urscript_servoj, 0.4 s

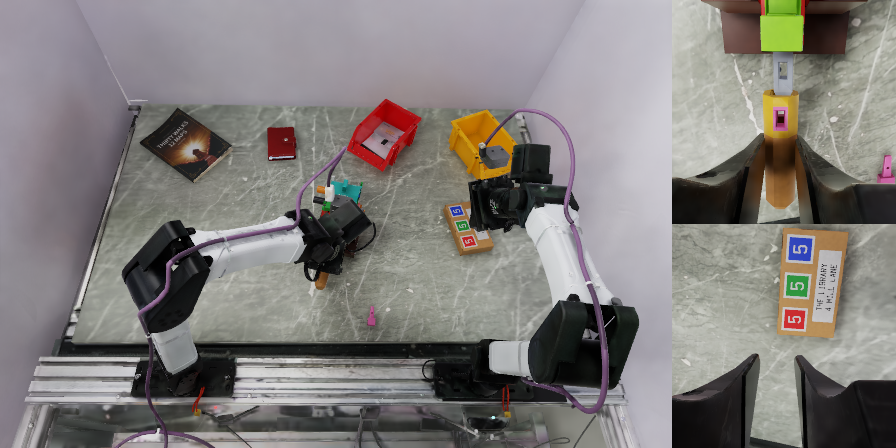R joints -5 75 61 -44 -12 -17, 304 -307 151, 54 16 -82, 27 -96 -1, 31. L joints -55 100 69 -37 -19 -38, 236 21 67, 46 -11 -88, -24 -97 0, 24. Camera -200 28 953, 52 -3 -85, 0 -100 3
servoj([-0.0822, 1.3034, 1.0728, -0.7726, -0.2011, -0.2964]) # right
rq_move(168) # right
servoj([-0.9678, 1.7389, 1.2003, -0.6543, -0.3377, -0.6582]) # left
rq_move(189) # left

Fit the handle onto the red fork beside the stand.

servoj([-0.9742, 1.7366, 1.2088, -0.6464, -0.3492, -0.6701]) # left
rq_move(255) # left
